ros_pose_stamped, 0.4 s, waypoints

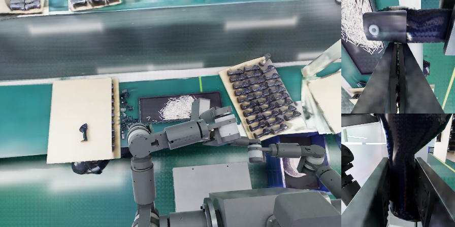R 323 185 192, 14 97 19, 2 19 -98, 17. L 371 194 214, 10 25 -96, -99 16 -6, 0. Camera 168 293 1139, 27 -2 -96, -8 -100 0
right_pose: {position: {x: 0.3234, y: 0.1854, z: 0.1915}, orientation: {x: -0.636, y: 0.048, z: -0.051, w: 0.769}}
right_gripper: {position: 0.0167}
left_pose: {position: {x: 0.3707, y: 0.1937, z: 0.2136}, orientation: {x: -0.644, y: 0.753, z: 0.063, w: 0.119}}
left_gripper: {position: 0.0000}

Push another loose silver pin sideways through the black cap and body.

right_pose: {position: {x: 0.3212, y: 0.1862, z: 0.1948}, orientation: {x: -0.633, y: 0.050, z: -0.047, w: 0.771}}
right_gripper: {position: 0.0000}
left_pose: {position: {x: 0.3707, y: 0.1934, z: 0.2135}, orientation: {x: -0.644, y: 0.753, z: 0.063, w: 0.118}}
left_gripper: {position: 0.0150}
